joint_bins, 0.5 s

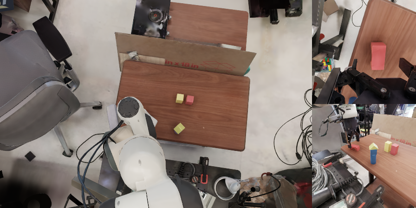R joints 22 28 0 -133 -9 161 99, 469 198 40, 1 -2 -100, 93 38 0, 88. Camera 314 94 1239, 20 4 -98, 18 -98 0

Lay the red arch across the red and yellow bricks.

127 129 129 128 128 131 127 255
